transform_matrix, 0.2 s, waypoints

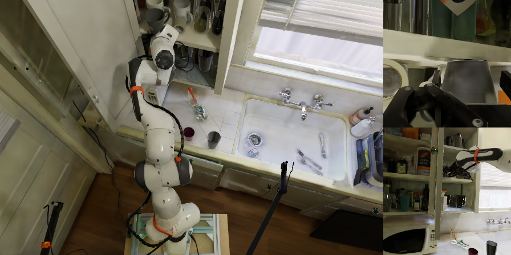R 795 75 689, 89 19 -41, -20 98 1, 78. Camera -132 -81 1507, 46 0 -89, -1 -100 0
matrix: -0.402 -0.200 0.894 0.795 -0.077 0.980 0.185 0.075 -0.912 0.006 -0.409 0.689; gripper: 0.078

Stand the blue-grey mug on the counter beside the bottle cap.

matrix: -0.400 -0.207 0.893 0.821 -0.086 0.978 0.188 0.081 -0.913 -0.002 -0.409 0.685
